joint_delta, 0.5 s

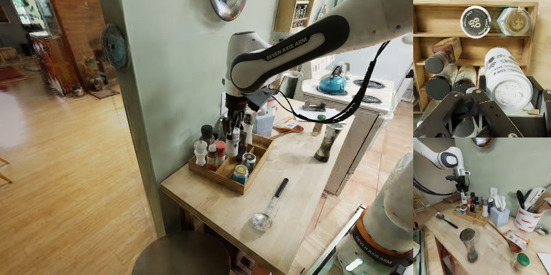R joints 7 -8 5 -130 2 124 -11, 491 107 206, 0 0 -100, -35 94 0, 51. Camera 37 566 629, 66 -49 -57, -59 -81 0

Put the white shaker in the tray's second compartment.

R501550501456496595505460
